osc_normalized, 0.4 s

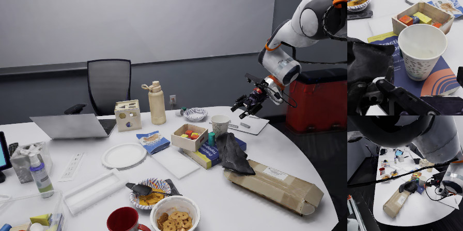R 661 -163 168, 32 77 -55, 92 -39 -2, 87. Camera 14 595 618, 77 -49 -41, -57 -82 -8

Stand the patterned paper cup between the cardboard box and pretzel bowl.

[-0.009, -0.050, -0.049, 0.005, 0.003, -0.006, -1.00]
